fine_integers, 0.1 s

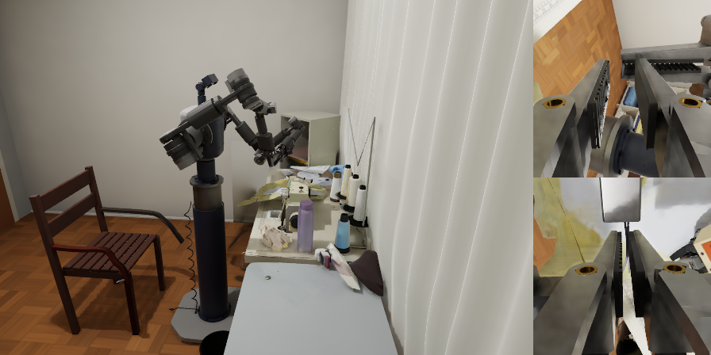R 356 36 266, 17 34 -93, 89 -45 0, 5. L 371 70 265, -42 -83 -38, -17 -34 93, 18. Camera 531 -1772 849, -10 93 -34, 99 11 0
35640,3639,26562,-24671,-15187,-4821,480,37100,7025,26536,19151,-4547,-3052,1782

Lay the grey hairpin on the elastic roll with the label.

35490,3669,26384,-24661,-15311,-4795,188,36998,6834,26427,19104,-4552,-3017,1970
